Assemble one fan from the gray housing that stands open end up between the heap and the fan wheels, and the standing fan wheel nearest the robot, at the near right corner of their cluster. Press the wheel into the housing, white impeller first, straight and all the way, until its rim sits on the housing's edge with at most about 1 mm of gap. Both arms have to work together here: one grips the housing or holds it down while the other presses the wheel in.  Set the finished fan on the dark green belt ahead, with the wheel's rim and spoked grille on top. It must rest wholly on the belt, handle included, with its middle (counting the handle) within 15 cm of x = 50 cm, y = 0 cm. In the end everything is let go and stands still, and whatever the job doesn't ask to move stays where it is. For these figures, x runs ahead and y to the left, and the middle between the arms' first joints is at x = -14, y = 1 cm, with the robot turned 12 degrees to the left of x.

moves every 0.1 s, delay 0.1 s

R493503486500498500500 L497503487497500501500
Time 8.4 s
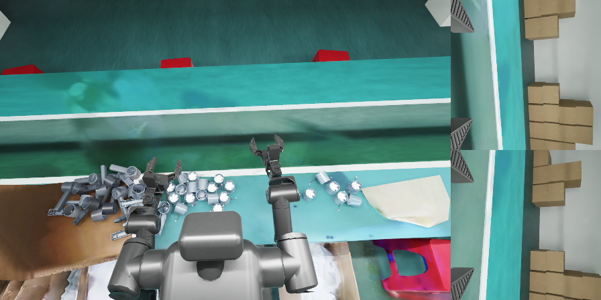C564 R544750399486527595599499515108e556746250 L426749370512524596599501487108e414745221

R485505472500497500500 L494505473494501501500
R476511454499495500494 L491507458491501502490e474478465
R470513444498494500494e526489447 L488509449490501503490e470470458
R468516439498493500490e533483444 L488511444489502504486
R468516438498492498492 L487512444488502503490
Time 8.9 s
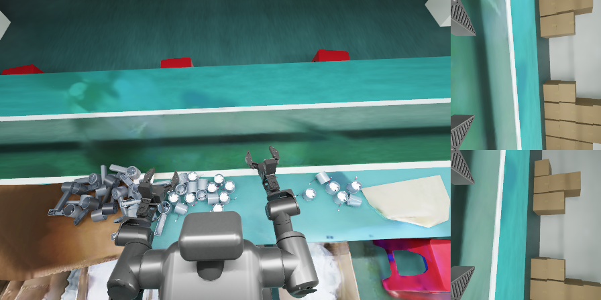C564 R534753377479526594597499522103e562742232 L423753349514538591599501485098e407734205

R467518438498492499491 L487510445488502503488
R468516438498493500494e520472452 L487510445488501503492e485452458
R468517438497493500492e522469456 L487510444488501503489e484445460
R467516438497492500494 L487511444488502504492
R468516438498493500492 L487511444488502503489
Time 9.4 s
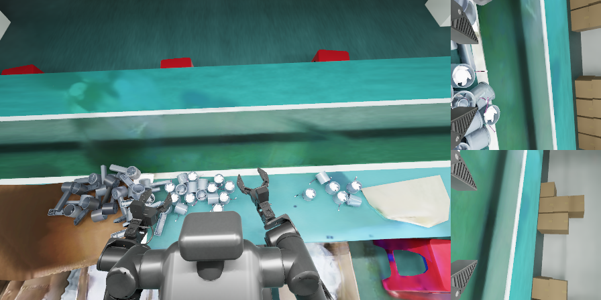C564 R521759350469528591594499533092e572731211 L419758324515555582598501482084e404714186

R468516437498493500494 L487511444488501503492e499433471
R467517437497493500492 L487512445488501503488e496428477
R468517438497493500494 L488514444488502503491
R467520441497493500492 L487519447488502503490
R466523445497493500494 L486524450489501503494e496448498
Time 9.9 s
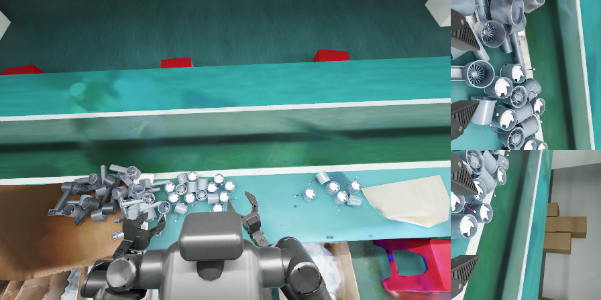C564 R506765320459529586590498544082e576717196 L415764297515571569598500478069e405684174

R466526456498494500493 L487526458491501502495e486459504
R468527465498495500500 L491529462492501501500
R475522478499497501500 L493523473495501501500
R481517487499498501500 L496518481496500500500e485489507
R490509495 L498509491e484491507
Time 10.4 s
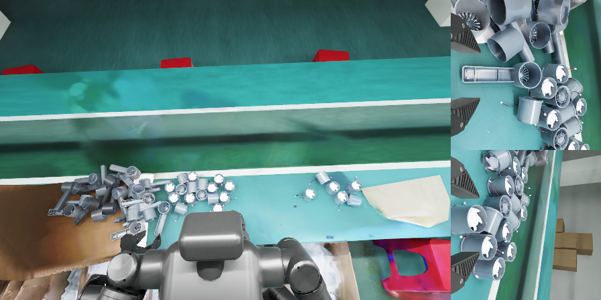C564 R492777301451532581586500551075e574714193 L410776279514579560597500477063e403670174

R496502499 L501504495
hold
hold
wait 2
R497510505 L501512509496500501482
R495520510 L503523518492500502482
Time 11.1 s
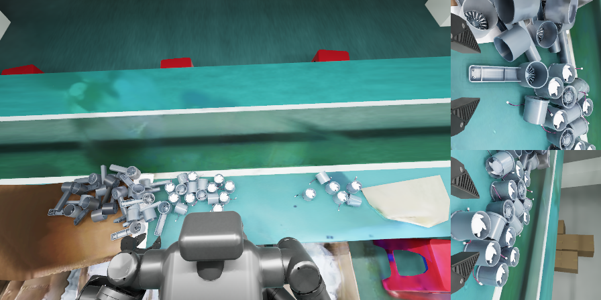C564 R490779301451532581585500552075e573716194 L409779277513581557597500478061e399670176

R496515508 L504514520495501502486
R495512508 L503513520496501502494
R494514508e499514513 L502518518494500502500
R495514509e501514514 L504515520495501501500
R495511509 L503514515e484525519
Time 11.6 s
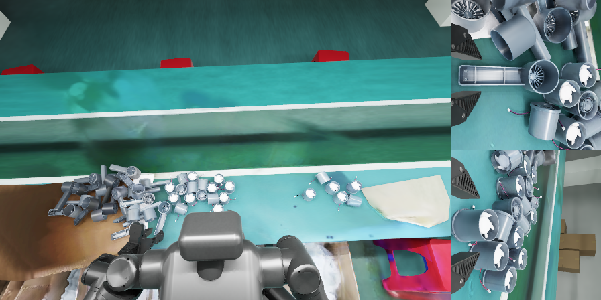C564 R488787305451532581586500552075e570723198 L411789285511588546597499478045e387687183

R495510509 L502513512e488515514
R495509509 L502513506
R496505505 L502506504
R497504504e505506510 L501504503
R497504505e506507511 L501505504
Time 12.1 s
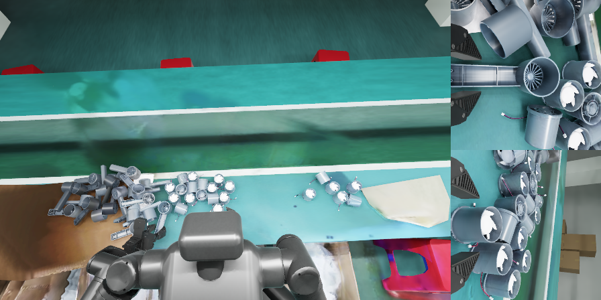C564 R486791309451532581586500551075e568727203 L411794289511588545597499477045e382695189

R496504506 L500506503
R497503504 L500504502
R497503504 L500503502
R497503505 L501502503
R497502505e504505509 L500502502
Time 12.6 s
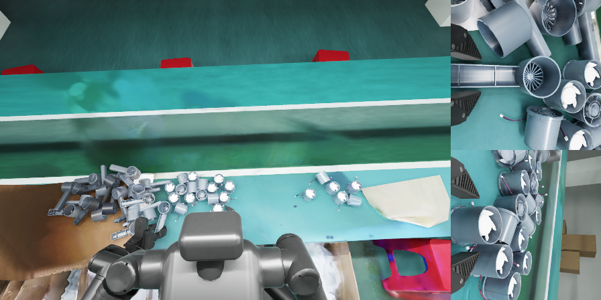C564 R484792311451532581586500552075e569729206 L412796290511588545597499477045e382697190

R498501503500499500460e505503507 L500501501500500501460
R499500501500499500460 L500501500500500501460
R500501499500500500460 L501500500500500500465
R500501500500500500460 L501500500500500500469
R500501500500500500460 L501500500500500500469
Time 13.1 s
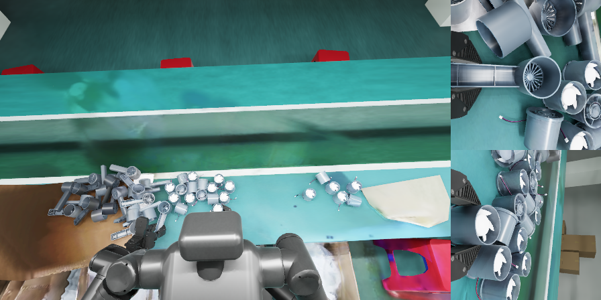C564 R483792312451531581585500552054e569730208 L411796291510588545597500477032e382697190

R501501500500500500460 L500500500500500500469e497497502
Le497497502
hold
hold
hold
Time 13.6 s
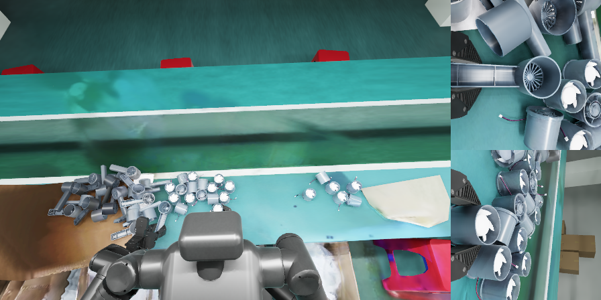C564 R483792312451531581585500552054e570730207 L412796290511589545597500477032e382695189

R500491500 L500490500501500499490
R500482500 L500480500502500499490
R501469500499500502490 L502468503508501497490
R502463501497500503490 L503462505513501496490
R505460503494501509490 L507463506513503494490
R508460505491502513490 L513464509512506493490
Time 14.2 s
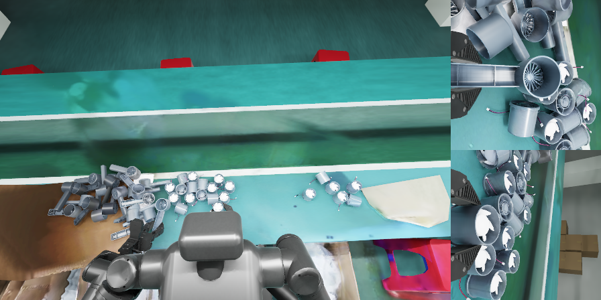C564 R484782312450534580585505552054e573726204 L413783293516581557597498475032e385687184

R512463508487503516490 L518468516509508493490
R514462510485503520490 L524472521506509493490
R515463513485503521490 L532478527506509493490
R514466516485503520490 L537484528505508494490
R512467521485504520490 L543491528504507494490
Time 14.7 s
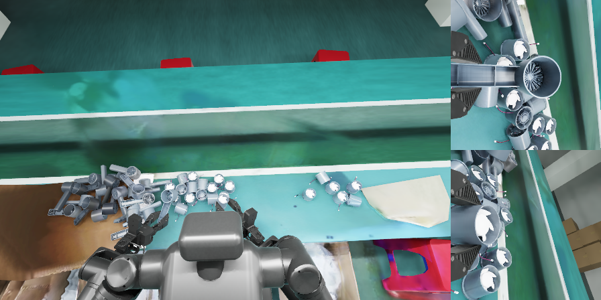C564 R489765316441538571579546540054e576722201 L424769302533570563592491461032e383687187

R512468525485504520490 L546494529505507495490
R512469528485504520490 L547496528504507495490e476535543
R513469530486504519490e501524532 L547496527503507494490e479534548
R513470530486504519490e508521537 L547497527504508495490
R512474528485504519490 L547497527504508495490
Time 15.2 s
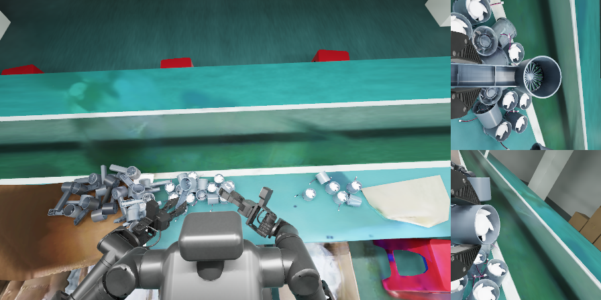C564 R493751327431536563556582514054e573730210 L446767317547562563586487450032e372705206

R511474528485504519490 L547497528504507495490
R510474527485504520490 L546496528504507495490
R509474527485503520490e511508532 L547496528503507494490
R509475526484503520490e510507531 L547496528503507494490
R508476524484503519490 L547496528504507495490
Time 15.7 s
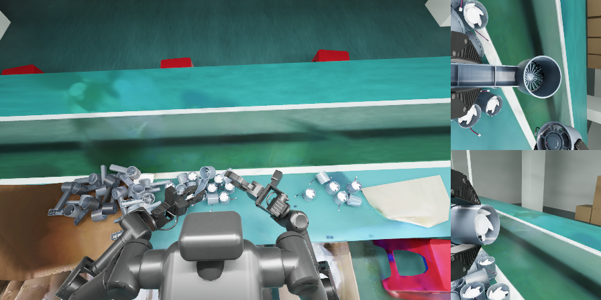C564 R497737340422528556519596479054e575737228 L471766333560552560577483438032e375725230

R507475524484503520490 L547496528504507495490
R506478524483503521490 L546496527504507495490
R505481524483503521490 L544496527503506495490
R501491524484503520490 L541497525503506495490
R499499524484503520490e492505516 L537498523503506496490
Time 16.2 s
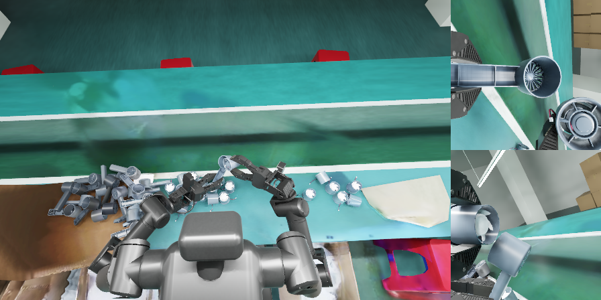C564 R500728351417517554487587452054e573741238 L491764346570544556568481429032e387738246

R497508521485502519490e493504513 L530499518502504497490
R496513518487502516490 L524498514502503497490
R495512514489502512490 L516499509501502498490
R496508510492501509490 L511500507501502499490
R497503505497500505490 L506499503
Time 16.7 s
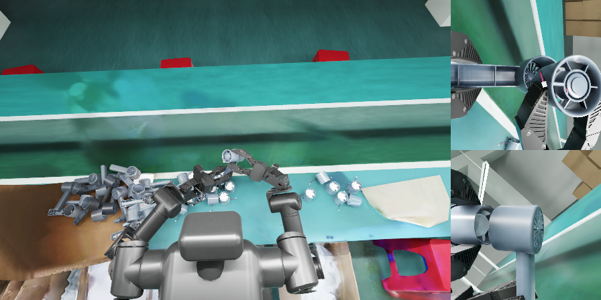C564 R499732361416506554462564433054e568743243 L503764354576539553563481424032e396742256

R498501501 L502499501
R498499499
R498499499
R498499499
hold
hold
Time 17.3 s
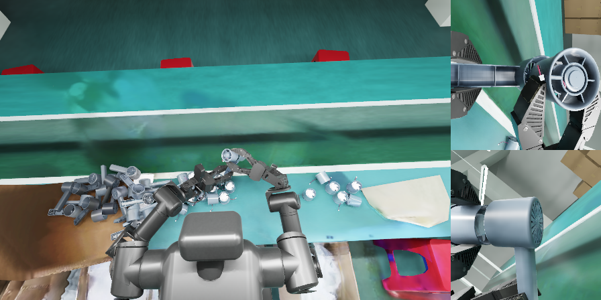C564 R498732361416506554461563433054e567744244 L503764355576538553562481424032e397742257

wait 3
R502502502
R504503503501499500490
R504503503
R505504504
R506504504
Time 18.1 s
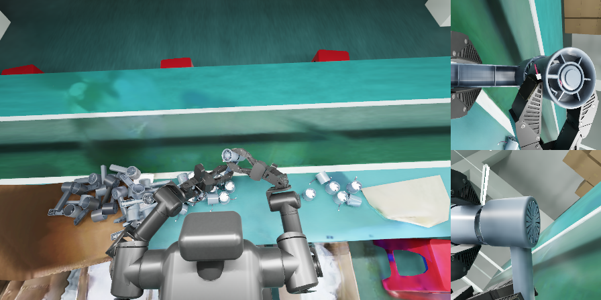C564 R499733362415505553462564433054e567744245 L503764355576538553562481424032e397742257

R505503504
R505503503
R505504503
R505504503
R506504503
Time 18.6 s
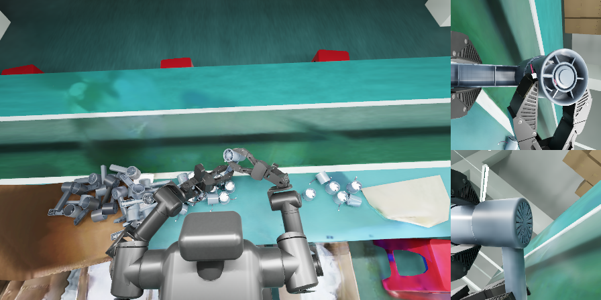C564 R501735363415505553462564433054e568743246 L503764354576538553562481424032e397742257

R506504503
R505504503
R503501502
R502500502
R502500501
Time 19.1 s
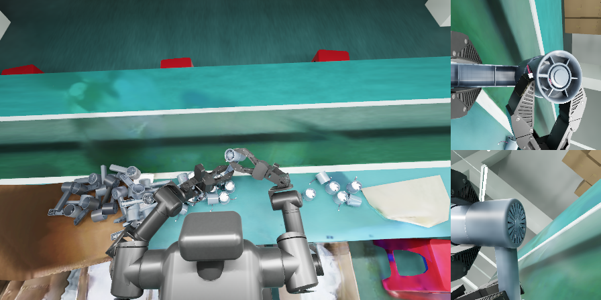C564 R502737364416505553462564433054e569743246 L503764354576538553562481424032e397742257

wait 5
R500500500501500500522
R500500500501500500522
R500500501500500500520
R500500501500500500509
hold
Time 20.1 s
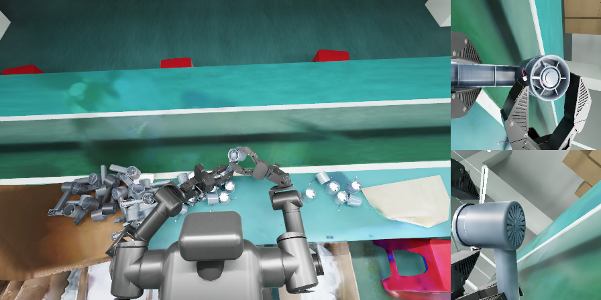C564 R502737364416505553461564434074e569743247 L503764354576538553562481424032e397742257

hold
hold
hold
R507500496501499499533 L500500501
R514501492501499498533
